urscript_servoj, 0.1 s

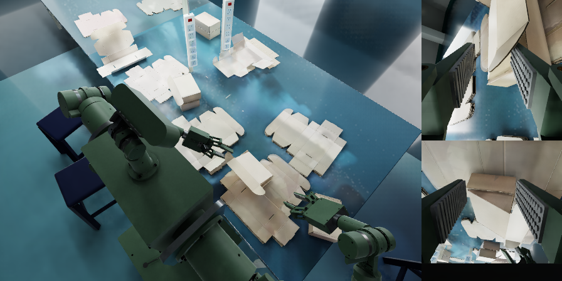R joints 137 -48 59 113 84 -92 -34, 376 -302 178, 15 56 -81, -99 9 -12, 49. L joints -64 -92 146 -138 6 59 82, 352 31 140, 50 -77 -40, -57 5 -82, 35. Camera -30 -261 1033, 36 38 -85, 73 -68 0
servoj([2.3952, -0.8435, 1.0359, 1.9744, 1.4574, -1.6068, -0.5949]) # right
rq_move(109) # right
servoj([-1.1248, -1.6081, 2.5423, -2.4150, 0.0968, 1.0211, 1.4353]) # left
rq_move(151) # left

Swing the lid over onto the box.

rq_move(105) # right
servoj([-1.2752, -1.7764, 2.5802, -2.4455, 0.1569, 1.4152, 1.2096]) # left
rq_move(131) # left
